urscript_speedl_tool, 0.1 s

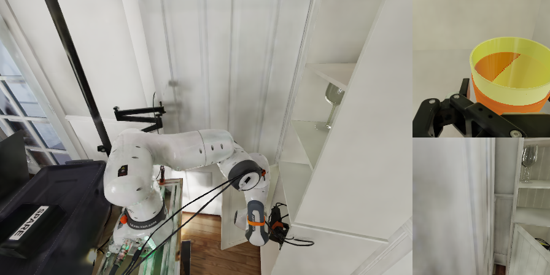R 438 917 428, 92 33 -22, -23 1 -97, 87. Camera 355, -2 53 85, 100 4 0

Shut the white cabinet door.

speedl(in_tool([0.040, 0.002, -0.088, 0.00, 0.00, 0.00]), a=5)
rq_move(0)
